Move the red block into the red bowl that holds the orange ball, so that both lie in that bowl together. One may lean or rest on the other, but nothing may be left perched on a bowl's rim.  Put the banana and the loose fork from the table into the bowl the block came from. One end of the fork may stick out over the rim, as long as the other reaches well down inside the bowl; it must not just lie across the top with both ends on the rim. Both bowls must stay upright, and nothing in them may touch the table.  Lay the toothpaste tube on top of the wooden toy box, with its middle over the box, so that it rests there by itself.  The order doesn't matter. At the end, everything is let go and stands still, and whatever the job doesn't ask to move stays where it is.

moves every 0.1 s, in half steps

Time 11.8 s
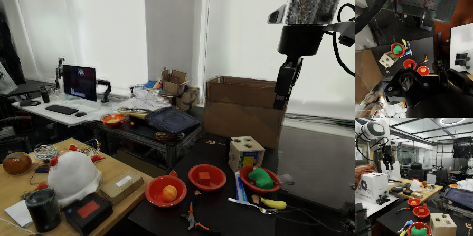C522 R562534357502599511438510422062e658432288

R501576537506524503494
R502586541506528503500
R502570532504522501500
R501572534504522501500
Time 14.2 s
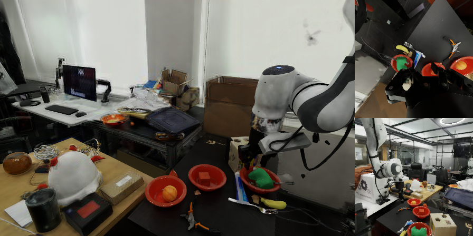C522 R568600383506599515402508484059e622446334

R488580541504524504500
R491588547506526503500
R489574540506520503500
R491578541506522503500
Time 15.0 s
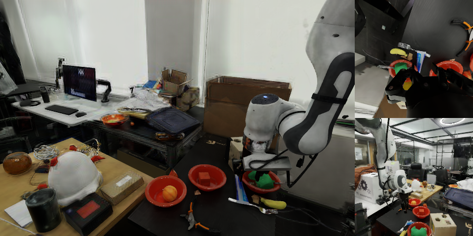C522 R569621391508599515400507507059e608461344

R489544528506512503500
R489536526506510503500
R491532524506510503500
R492528523504508501500
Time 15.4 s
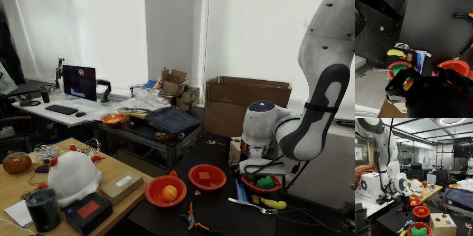C522 R568627393508598516401506512059e605466345

R493526521503508503500
R492524520503508503500
R492522520503508503500
R493522519503508503500
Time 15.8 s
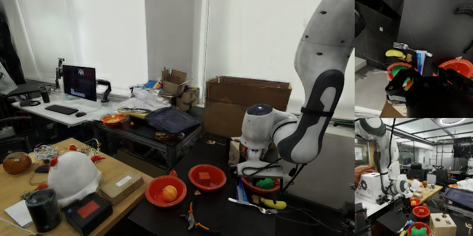C522 R568630394508598516401506515059e604469347

R492518517503508503500
R493514516503506503500
R493508513
R493504510
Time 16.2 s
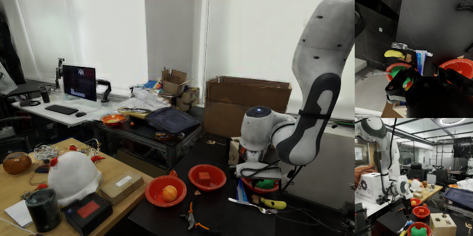C522 R568631395508598516402506517059e603471347

R493502510
R493502510
R494502509
R496502504
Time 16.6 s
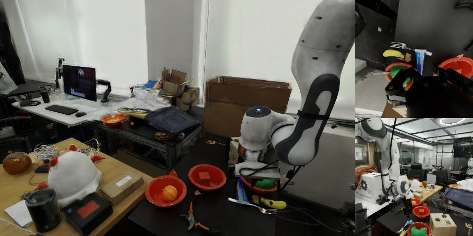C522 R568631396508598517402505518059e602471347

hold
hold
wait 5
R502528510
R500550520500502500500
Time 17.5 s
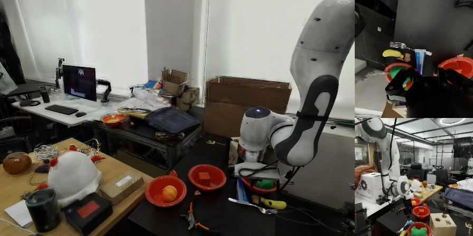C522 R568633397508598517402505518059e601473347

R502554521
R500562520
R500560517
R499554516500502500500
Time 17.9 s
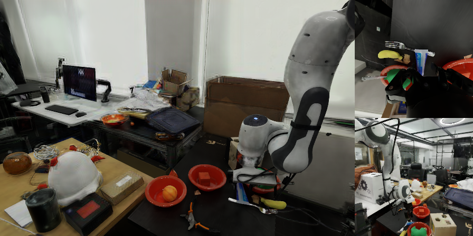C522 R568640399508598517402505519059e599479350

R499542513
R497534511
R497528509
R499524507
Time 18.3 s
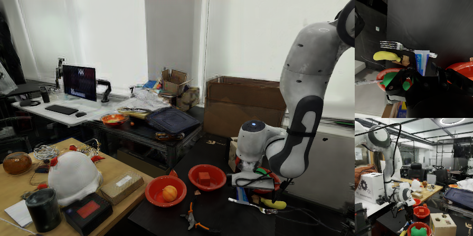C522 R569645400509598517402505519059e597484351

R499524507
R500524506
R500524506
R500520506
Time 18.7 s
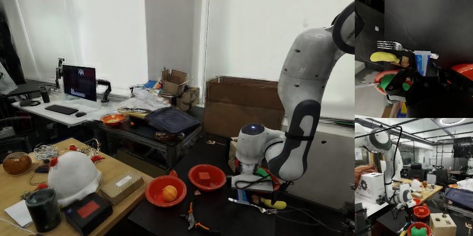C522 R569648401509598517402505520059e597487352

R499514504
R499508504
R497504503
hold
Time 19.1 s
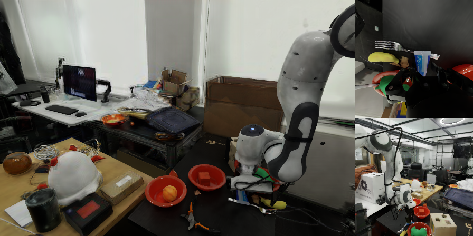C522 R569650401508598517402505519059e596488352

hold
hold
hold
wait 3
R500500500500500500460
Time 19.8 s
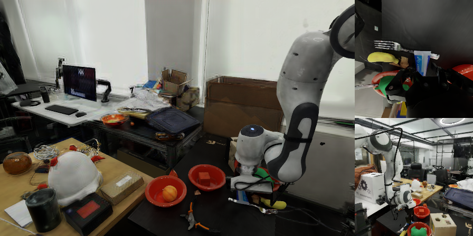C522 R569650401508598517402505520058e596488352

R500500500500500500460
R500500500500500500460
R500500500500500500460
R503502500499500499462
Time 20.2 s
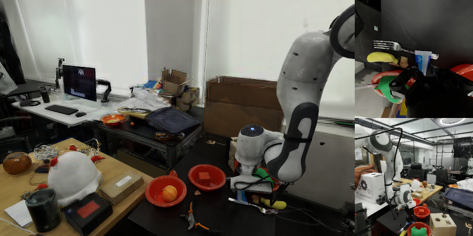C522 R568650401508598517402505520036e596488352

R504502499499500499463
R504502499499500499463
R504502499499500499463
R501502499
R501502499
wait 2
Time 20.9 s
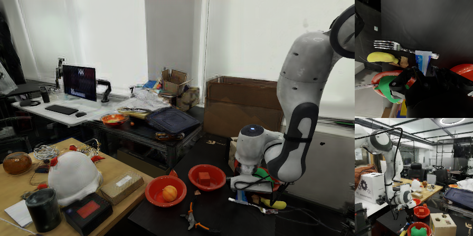C522 R568650401508598517402504520036e597488352

R487474502
R470446505
R470414505
R476384505
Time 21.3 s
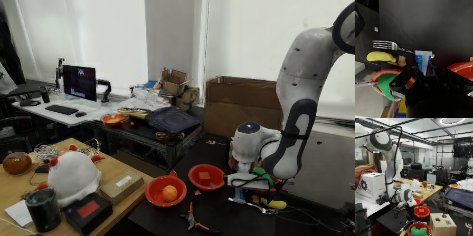C522 R565646402508598517402505521036e598486352

R492398503
R504422496
R512450487
R514470483
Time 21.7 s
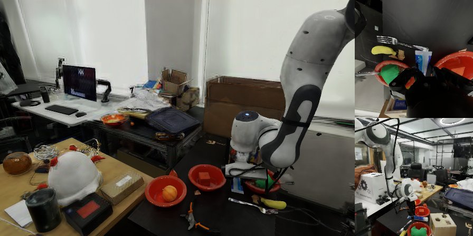C522 R563638404508598517402505521036e600479351

R512476484
R507476487
R506476491
R501478496
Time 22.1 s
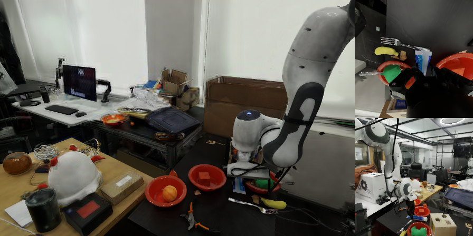C522 R564636402509598517402505520036e601477351

R503486497
R501494499
hold
R499506501
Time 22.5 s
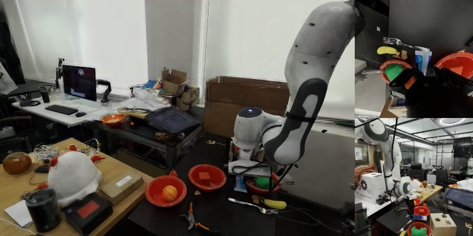C522 R565634402509598517402505520036e602475350

R499506501
R497506503
R497506503
R497506503
R497506503
R497506503
R497506503
R497506503
R497506503
R496504504
R496502504
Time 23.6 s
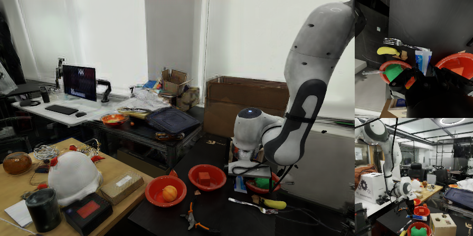C522 R565635402509598516402505520036e602476350

R497502503
hold
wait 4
R497470494
R494442486
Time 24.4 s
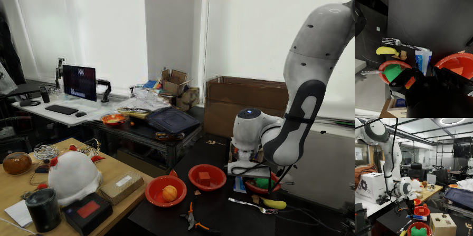C522 R564635402509598517402505520036e602475350

R493400482
R494362475
R515348495
R536346521
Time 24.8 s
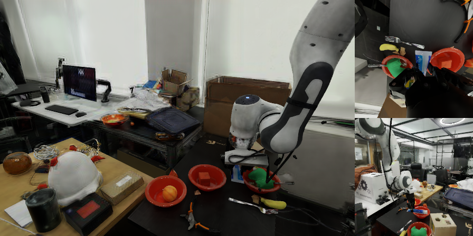C522 R561620403509598518402505520036e605467346

R557382544
R568418560
R569450564
R561468564
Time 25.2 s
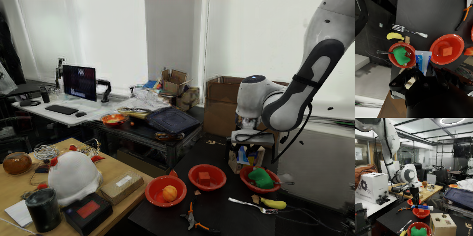C522 R569608414509598518402505521036e614459346

R552474567
R544474570
R541474576
R540476580
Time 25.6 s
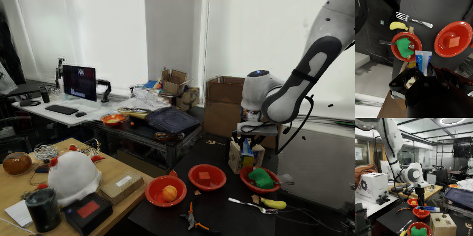C522 R577605425509598518402505520036e619459350

R540480583
R540490586
R540500588
R538506584
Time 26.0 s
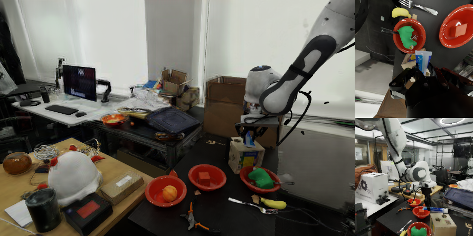C522 R584603438509598518402506520036e623461354

R524508559
R516520549
R509528539
R508532535
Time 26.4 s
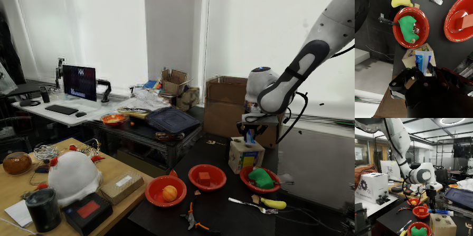C522 R587605445509598518402506520036e625465358

R508528530
R505526524
R503524517
R500522514
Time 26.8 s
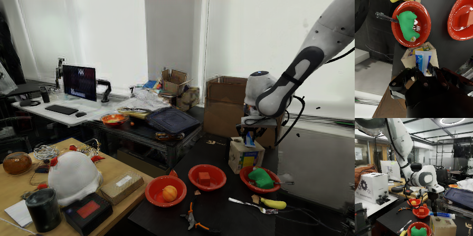C522 R588609447510598517402506520036e624468360

R500520511
R500514511
R500514511
R500514511
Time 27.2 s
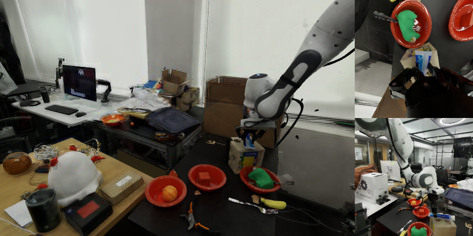C522 R588612447510598516402507520036e624470361

R500514511
R500510511
R500506511
R500502511
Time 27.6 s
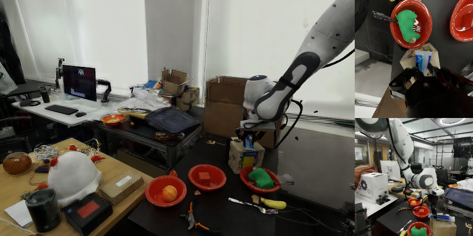C522 R588613447510598516402507520036e623471362

R500500511
R499500510
R499502507
R497502503
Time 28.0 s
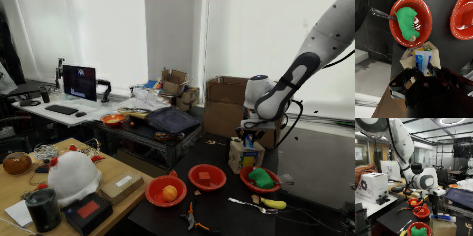C522 R589613449509598517402506520036e624472363

hold
hold
hold
hold
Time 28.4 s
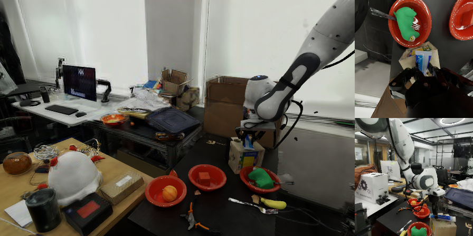C522 R588614448508598517402505520036e624472363

hold
hold
hold
R503500500500500500514
R503500500500500500514
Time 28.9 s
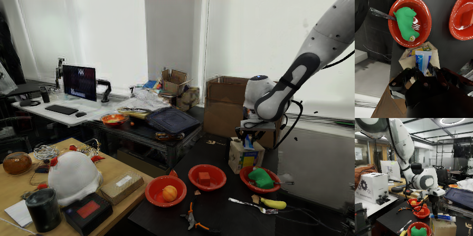C522 R588614449508598517402505520038e624472363

R503500500500500500514
R501500499500500500509
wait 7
R496472493
R491444489
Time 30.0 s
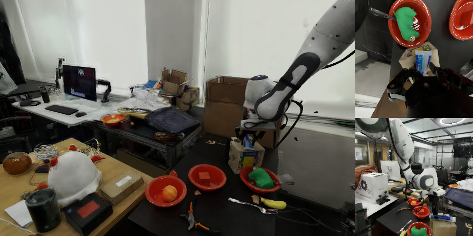C522 R588613449508598517402505520050e624471362

R468434475503496500500
R453432457506494500500
R447442443506492497500
R437466433508492497520
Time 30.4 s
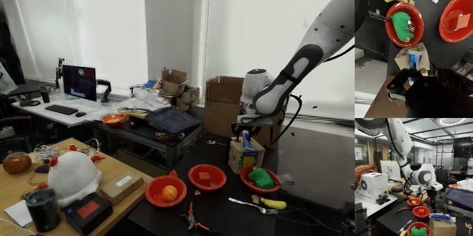C522 R579606446506598520401503515051e623467359

R434484433508494497520
R438500437510496498518
R438508443511496497508
R438510449513496498500
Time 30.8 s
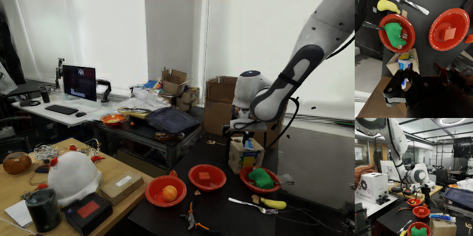C522 R567607436504597524401502510070e616466354

R437514453513496498500
R436520455514496500500
R434528456514496500500
R436532460514494500500
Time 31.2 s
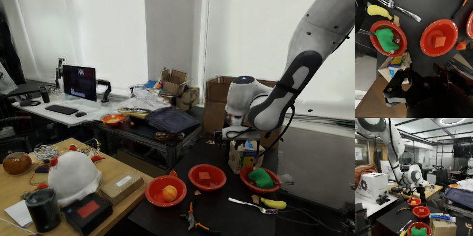C522 R556609428503596529400501505070e608467349

R436540463513494498500
R434544467514494500500
R434546473514496500500
R435552479516494501500
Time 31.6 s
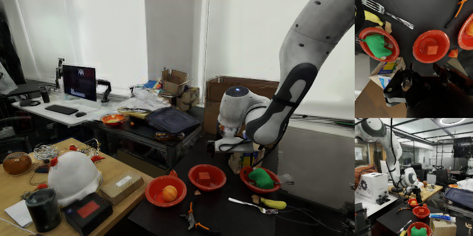C522 R546616420501594533400501500070e600472345

R437554484514496500500
R446552490514496500500
R455546498513496501500
R468530508510498501500
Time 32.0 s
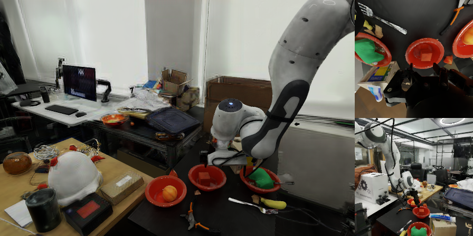C522 R538623415499593536400501497070e592479341

R475522512510500501500
R479518513510500501500
R479516510510500501500
R479516507510500501500
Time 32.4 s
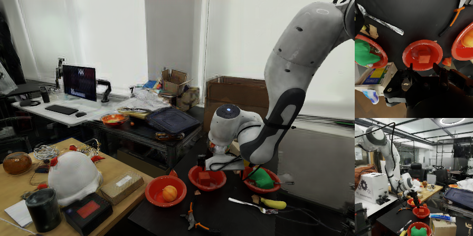C522 R536627415498593538400500495070e589482340

R480514506508500500500
R482514507508500500500
R483512509508500500500
R482512510509500503500
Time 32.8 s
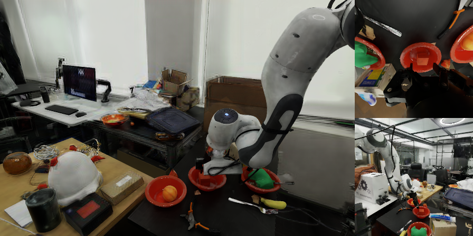C522 R534629414498592539400501494070e587485338

R486506512507502501500
R490504513507502501500
R493498513507502501500
R495496514507502501500
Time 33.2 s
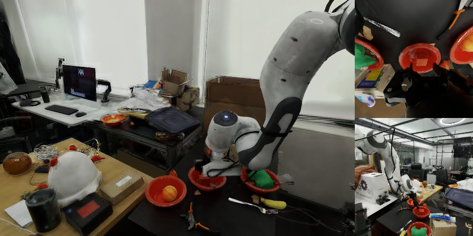C522 R533630413498592540400500493070e586486338

R493496513506502500500
R495496511506502500500
R496498510
R499500507
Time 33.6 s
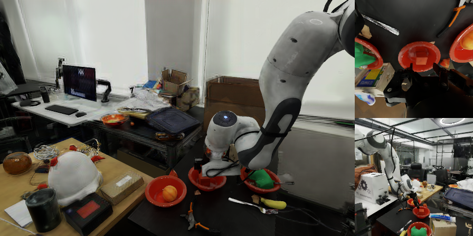C522 R533630415498591541400500494070e586487337

hold
hold
hold
hold
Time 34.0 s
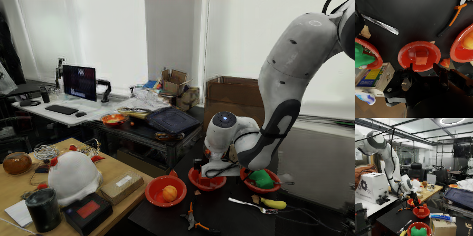C522 R532630415498591542400500494070e585488337

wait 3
R499522513
R496542524497500500500
R495546526
R495554528
R493554524
